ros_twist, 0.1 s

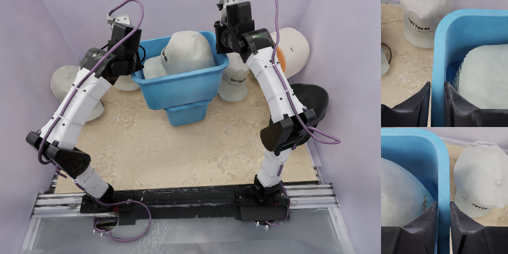R 472 -152 367, 84 19 -51, 21 -98 -2, 15. L 401 163 367, 85 17 -50, 21 -98 2, 15. Camera -171 -28 893, 50 -1 -87, -4 -100 -1

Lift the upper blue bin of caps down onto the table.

right_twist: {linear: {x: -0.003, y: -0.004, z: -0.008}, angular: {x: 0.00, y: 0.00, z: 0.00}}
right_gripper: {position: 0.000}
left_twist: {linear: {x: -0.004, y: -0.004, z: -0.002}, angular: {x: 0.00, y: 0.00, z: 0.00}}
left_gripper: {position: 0.000}
